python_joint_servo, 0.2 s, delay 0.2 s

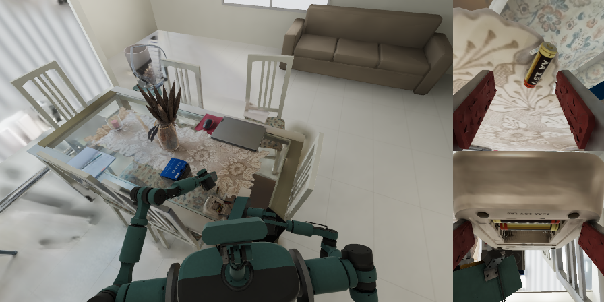R joints 140 -79 16 97 21 -35 21, 410 19 52, 42 79 -44, -89 46 0, 71. L joints -34 105 59 -64 -125 43 109, 588 121 51, 37 5 -93, -16 99 -1, 40. Camera -90 20 1130, 65 -4 -76, -10 -99 -3
right.servo_j([2.441, -1.371, 0.276, 1.685, 0.358, -0.604, 0.372])
right.gripper.move(0.071)
left.servo_j([-0.590, 1.830, 1.024, -1.110, -2.188, 0.753, 1.907])
left.gripper.move(0.040)

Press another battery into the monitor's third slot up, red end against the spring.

left.servo_j([-0.545, 1.826, 1.025, -1.043, -2.204, 0.809, 1.906])
